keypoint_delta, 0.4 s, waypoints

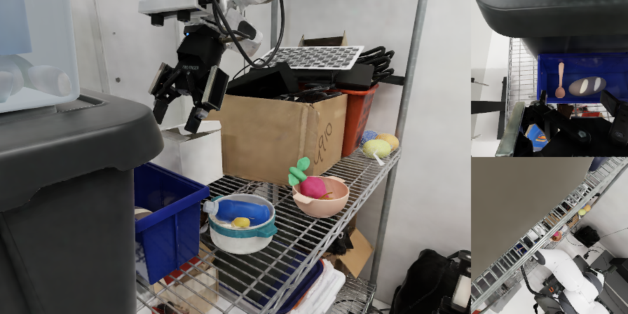R -107 135 483, -37 83 -41, -74 0 67, 88. Camera 361, -1 36 93, 100 2 0

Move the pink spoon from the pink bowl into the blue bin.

R502496499500499499500500499
